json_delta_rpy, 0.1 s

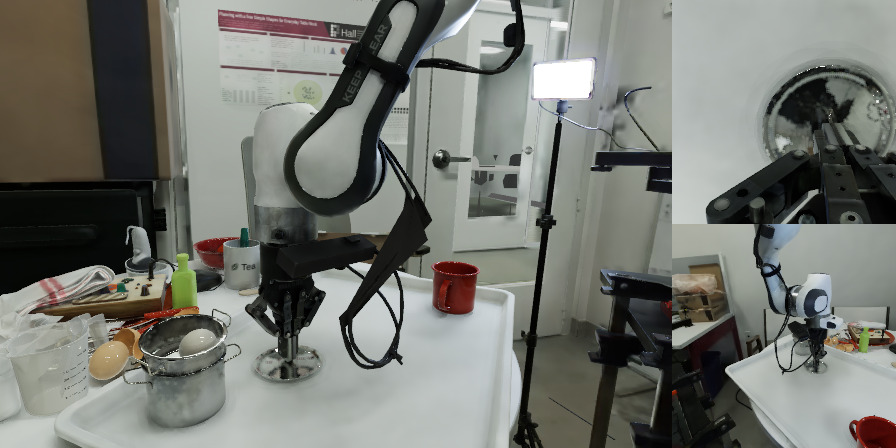R 619 11 26, -2 4 -100, 44 90 2, 3. Camera 345 485 323, 38 -90 -20, -92 -39 1

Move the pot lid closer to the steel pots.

{"arm": {"position": {"x": 0.2, "y": 0.1, "z": -0.4}, "grip": 0.00}}
